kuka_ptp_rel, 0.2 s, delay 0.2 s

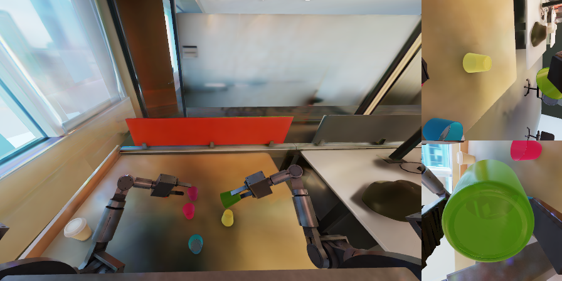R joints 119 -80 -80 -90 62 108 20, 447 -134 317, -9 87 -48, 14 -47 -87, 59. L joints 65 93 -86 -97 -40 87 -32, 525 138 259, 17 -85 -49, -9 -51 85, 96. Torso joints 138. Base. Camera 55 0 933, 82 -1 -58, -2 -100 0

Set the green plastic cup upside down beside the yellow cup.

R: PTP_REL {A1 5.28, A2 2.97, A3 -5.30, A4 0.01, A5 -3.42, A6 6.03, A7 -0.18}
R: GRIP(47.3)
L: PTP_REL {A1 -2.00, A2 0.55, A3 5.58, A4 2.20, A5 8.99, A6 0.63, A7 -2.60}
